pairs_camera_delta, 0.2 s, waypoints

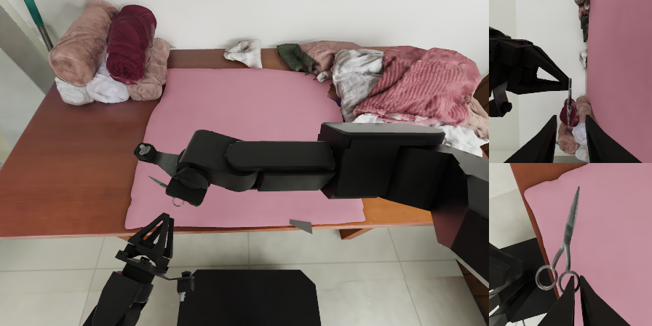R -126 53 473, -38 37 85, 28 -83 48, 6. L -162 120 449, 33 -82 46, 1 49 87, 30. Base. Camera 567, 1 -51 -86

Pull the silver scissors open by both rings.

R: position x=-2 y=+2 z=-1 rotation rx=-0.2 ry=-0.3 rz=-0.7 grip=-6 | L: position x=+0 y=+1 z=+0 rotation rx=-0.1 ry=-0.1 rz=+0.1 grip=-1 | base forward=+0 left=+0 turn_left=+0.0
